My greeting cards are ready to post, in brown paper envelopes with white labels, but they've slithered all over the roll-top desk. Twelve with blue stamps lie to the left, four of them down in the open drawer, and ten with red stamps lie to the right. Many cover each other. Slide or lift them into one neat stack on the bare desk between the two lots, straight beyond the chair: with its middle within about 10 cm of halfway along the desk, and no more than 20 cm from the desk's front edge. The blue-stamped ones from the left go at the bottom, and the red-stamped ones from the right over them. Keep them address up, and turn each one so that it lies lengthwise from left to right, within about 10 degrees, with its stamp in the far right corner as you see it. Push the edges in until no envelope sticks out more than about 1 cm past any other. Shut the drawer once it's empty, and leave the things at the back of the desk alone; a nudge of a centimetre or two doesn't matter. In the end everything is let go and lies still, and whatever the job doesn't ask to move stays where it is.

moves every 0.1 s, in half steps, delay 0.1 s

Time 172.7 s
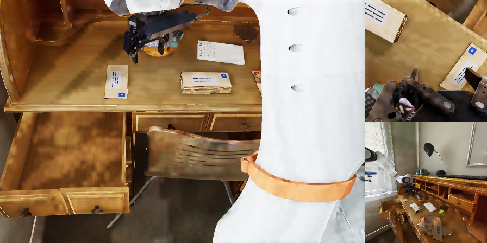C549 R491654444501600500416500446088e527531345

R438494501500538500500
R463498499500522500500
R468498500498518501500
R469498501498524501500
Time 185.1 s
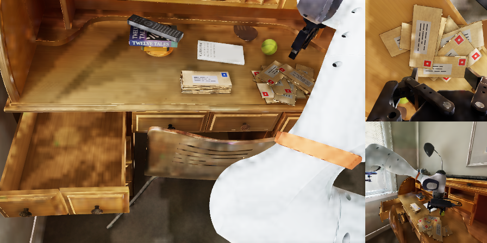C549 R613650461493600497436493424087e576547356

R538496510497510499500
R529500507498506501500
R519500507500506500500
R514498507500506500500
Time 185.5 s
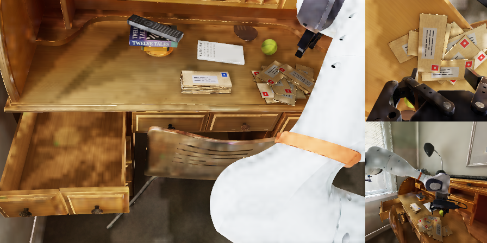C549 R619649463493600496431492428087e578551358

R518498505498506501500
R517500503
R513500505498504501500
R513500505
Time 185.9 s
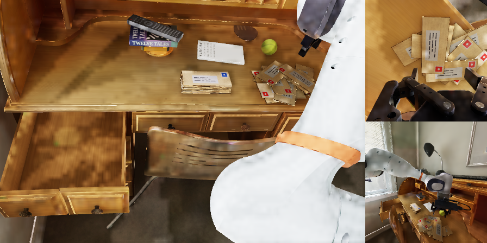C549 R622649463492600496429491430087e580555358

R514498503500504500500
R511500502
hold
hold
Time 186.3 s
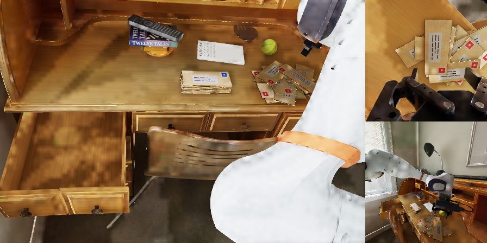C549 R625649464492600497427492432087e581556359

hold
hold
hold
hold
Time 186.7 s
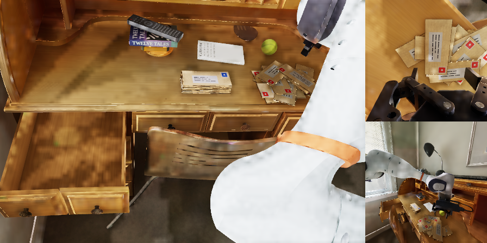C549 R625649464492600497427491432087e581557359

hold
hold
R501522494497500499500
R501542487496500501500
R504560485
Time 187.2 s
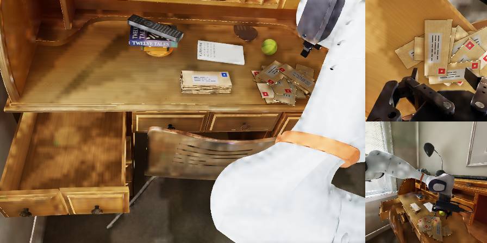C549 R625651463491600495427490432087e581558359

R505560487498500501500
R503556486497500502500
R499554491
R498546497
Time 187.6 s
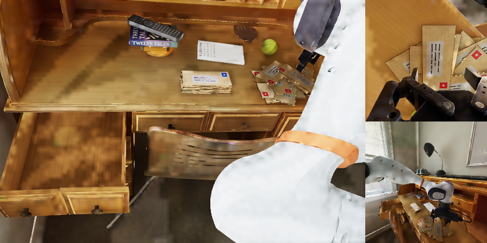C549 R625664460490599492427488433087e582562360

R498540497500500500500
R498530497
R497526499
R497516502
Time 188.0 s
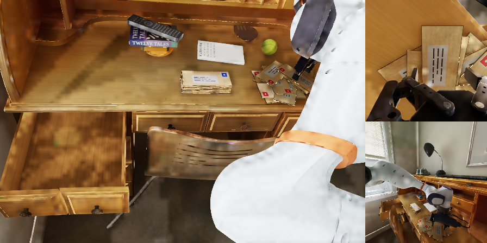C549 R625673459491599491427487433087e582566361

R497510499
R498504501501500502495
R500502500501500502495
R501500502500500500460
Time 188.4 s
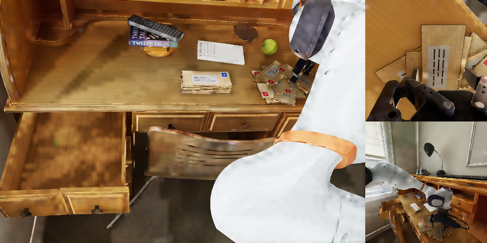C549 R624674459490599492427487433084e582567361

R498500501500500500460
R498500501500500500461
R500500500500500500470
R501486502500500500471
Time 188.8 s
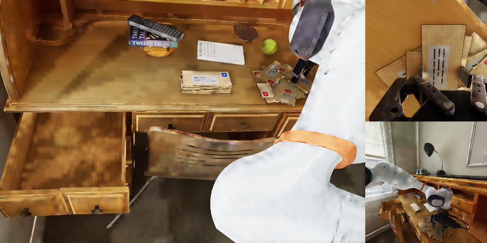C549 R624674459490599492427487433069e582567361

R503472501500500500471
R494448499504500495490
R488434496508500490490
R472438490512500485490
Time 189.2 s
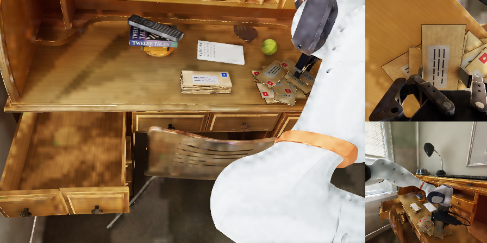C549 R624667460492600494427490433069e581562360

R467450486510500483490
R479480487505500489490
R496498493
R509504499
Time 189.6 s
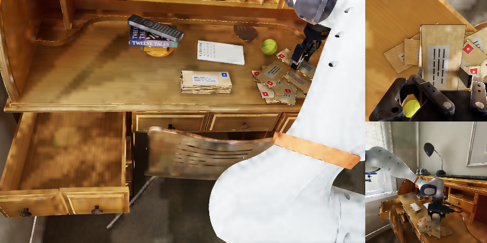C549 R619658458501600499427500432069e574546356

R506502501
R498496501
hold
hold
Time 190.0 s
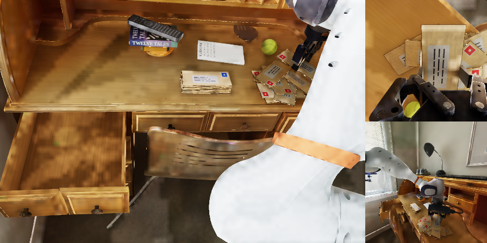C549 R620659458501600499426500432069e574547357

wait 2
R500500500500546500490
R500500500500594500490
R475502495500576500490
R448504494500544500490
